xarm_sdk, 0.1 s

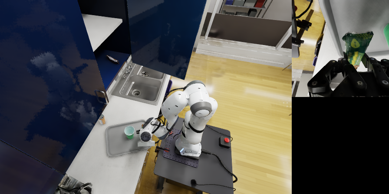R 361 12 100, 21 -52 -83, 93 37 0, 37. Camera 163 588 1287, 20 -61 -76, -95 -30 0
arm.set_servo_cartesian([361.5, 12.4, 100.4, 179.8, 34.1, 111.4])
arm.set_gripper_position(357)

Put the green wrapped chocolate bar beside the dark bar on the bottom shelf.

arm.set_servo_cartesian([364.2, 11.0, 112.3, 179.7, 34.1, 111.8])
arm.set_gripper_position(346)
